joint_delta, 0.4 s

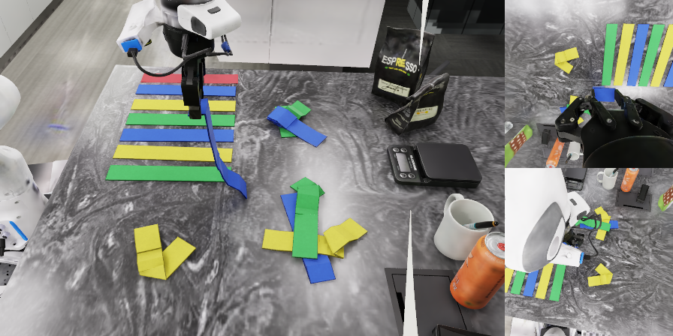R joints -14 -14 1 -114 1 98 -7, 462 -110 243, -2 1 -100, 14 99 1, 49. Camera 472 -766 711, 11 71 -70, 99 -14 1

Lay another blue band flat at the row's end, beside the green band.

R491405496341493562496461
